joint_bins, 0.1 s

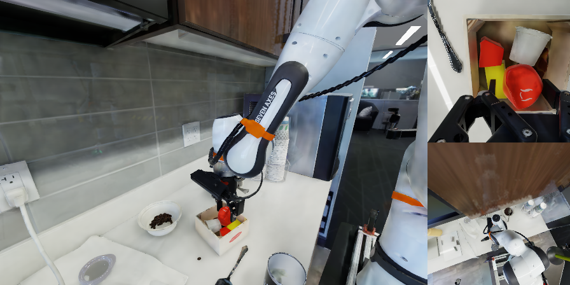R joints 2 6 11 -149 -2 155 111, 427 101 65, 0 0 -100, 99 -12 0, 62. Camera 108 477 485, 67 -68 -30, -71 -70 -2

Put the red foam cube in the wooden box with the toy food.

127 122 128 133 133 114 114 188
